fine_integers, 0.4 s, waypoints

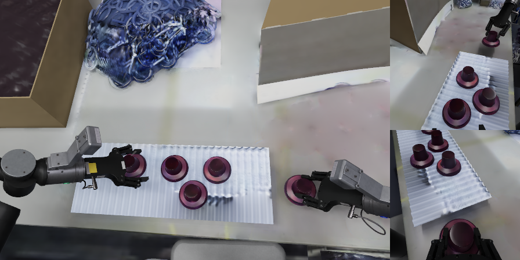R 301 -187 118, 30 72 -63, 92 -39 -1, 41. L 339 218 158, 26 -74 -62, -94 -33 1, 69. Camera 124 -2 860, 40 11 -91, 4 -99 -10
30055,-18693,11809,-20609,-13533,-9809,4078,33892,21761,15821,19930,-14101,9652,6939

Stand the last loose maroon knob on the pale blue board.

28783,-6681,12117,-18986,-15069,-9167,0,33965,21711,15981,19910,-14125,9668,7040
